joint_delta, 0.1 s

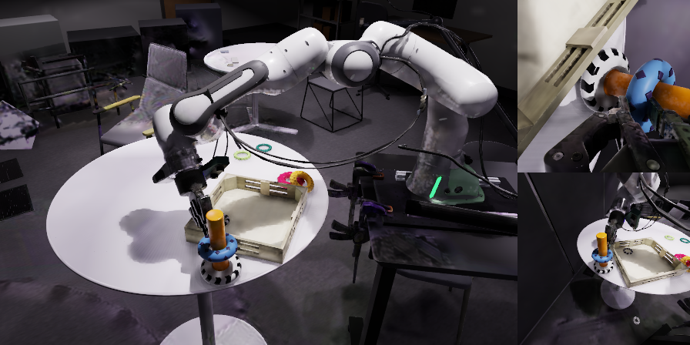R joints 8 64 14 -60 30 101 -33, 621 345 99, -45 56 -70, -42 55 72, 27. Camera 405 1069 741, 11 -84 -53, -99 -13 0

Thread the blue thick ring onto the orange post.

R509501487475482540473481
